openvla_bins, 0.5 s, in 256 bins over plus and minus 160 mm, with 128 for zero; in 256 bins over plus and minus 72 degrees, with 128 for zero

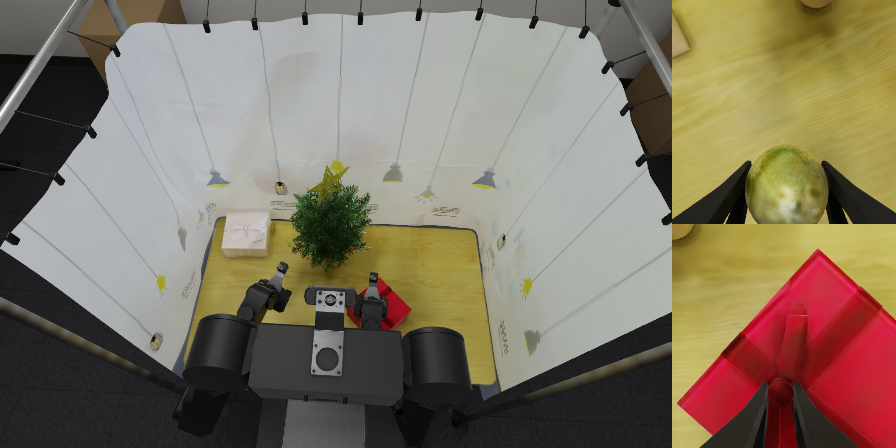R 111 264 1316, 5 10 99, 99 10 -6, 17. L -178 225 1275, 18 14 97, 90 38 -22, 49. Camera 1380, 0 -51 -86

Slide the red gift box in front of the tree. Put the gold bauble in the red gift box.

84 140 120 128 109 96 9 131 129 127 128 128 129 97
